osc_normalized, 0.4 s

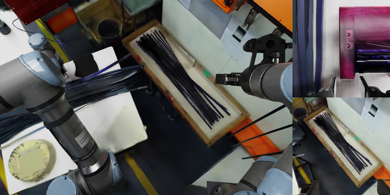R 369 -227 512, 47 3 -88, 3 -100 -2, 88. L 598 550 30, 0 0 -100, 89 46 0, 40. Camera 77 -1 1072, 36 6 -93, 8 -100 -4

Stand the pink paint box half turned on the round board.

[0.000, 0.000, 0.000, 0.000, 0.000, 0.000, -1.00, -0.005, 0.006, -0.020, 0.001, -0.004, 0.001, 1.00]
